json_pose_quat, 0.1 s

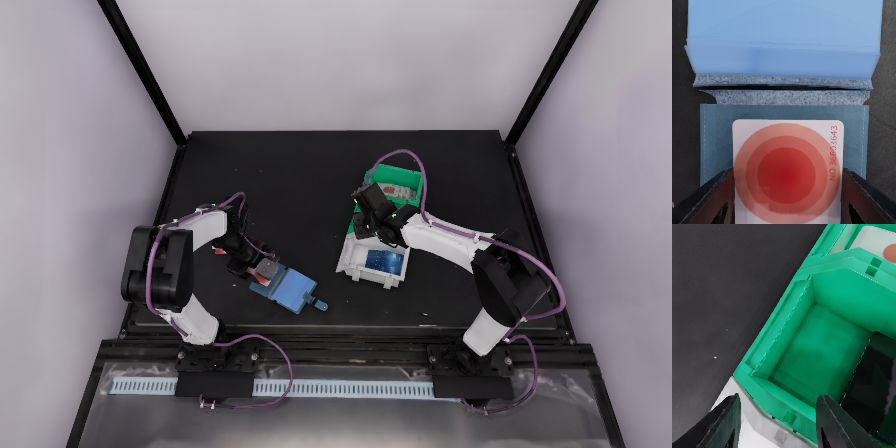R 337 -58 115, 56 20 -81, 27 -96 -5, 36. L 222 226 34, -13 -32 -94, -89 45 -3, 53. Camera -182 -3 965, 51 3 -86, 2 -100 -2
{"right": {"position": [0.337, -0.058, 0.115], "rotation": [0.068, -0.942, -0.122, -0.304], "gripper": 0.036}, "left": {"position": [0.222, 0.226, 0.034], "rotation": [0.142, 0.514, -0.839, 0.106], "gripper": 0.053}}

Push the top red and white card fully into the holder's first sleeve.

{"right": {"position": [0.309, -0.028, 0.124], "rotation": [0.124, -0.908, -0.190, -0.353], "gripper": 0.031}, "left": {"position": [0.225, 0.229, 0.017], "rotation": [0.135, 0.507, -0.845, 0.103], "gripper": 0.048}}
